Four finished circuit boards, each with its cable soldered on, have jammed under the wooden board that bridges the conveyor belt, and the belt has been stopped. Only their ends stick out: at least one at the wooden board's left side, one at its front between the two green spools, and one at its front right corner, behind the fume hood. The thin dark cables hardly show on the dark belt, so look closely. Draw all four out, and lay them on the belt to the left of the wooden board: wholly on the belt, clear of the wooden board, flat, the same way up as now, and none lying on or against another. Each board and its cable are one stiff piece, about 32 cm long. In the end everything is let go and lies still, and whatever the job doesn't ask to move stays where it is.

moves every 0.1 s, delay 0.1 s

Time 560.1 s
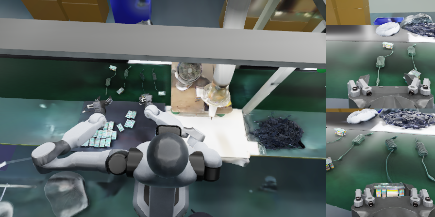C562 R467816452479553582597502523061e559783341 L394791432491544590600501509076e367713293

R498504504
R500502501
hold
hold
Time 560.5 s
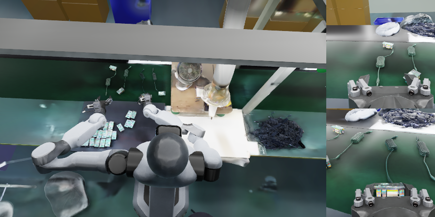C562 R466818454481553582597500523061e559778346 L394791432491544590600501509076e367713293

hold
R501502500
R501502500
R501502500500500500515
R501502500500500500515e504496504
R501502500500500500512e503496504
R502500502
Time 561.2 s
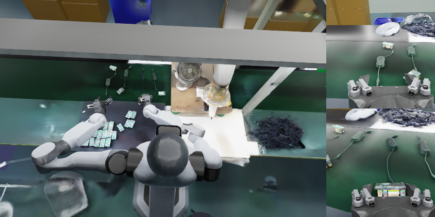C562 R466819454481553582597501523073e560777347 L394791432491544590600501509076e367713293

R502500501
hold
hold
R501490494
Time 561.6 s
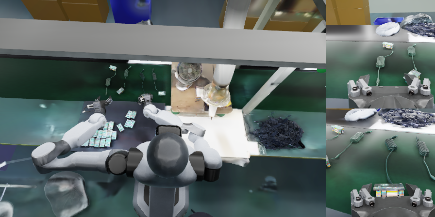C562 R466819454481553583597500522074e560777347 L394791432491544590600501509076e367713293

R502479489
R503462479
R506452470e520494505
R502458472e519490508
